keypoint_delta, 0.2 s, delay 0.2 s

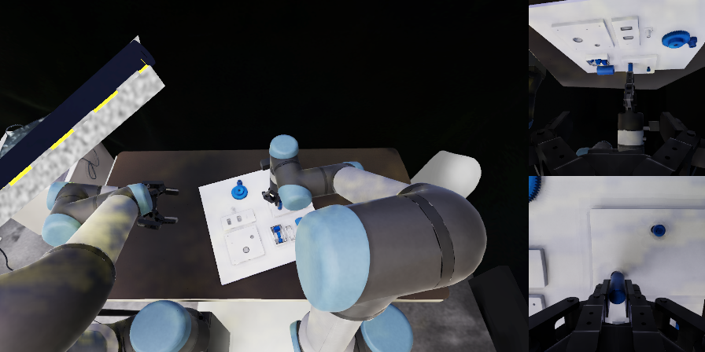R 45 864 496, 0 100 0, 95 0 31, 14. L -267 734 409, 90 42 13, -15 0 99, 85. Camera 934, -1 82 57, 100 1 0

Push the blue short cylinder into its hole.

R400501383513501504486501495 L500500500499500504501500495
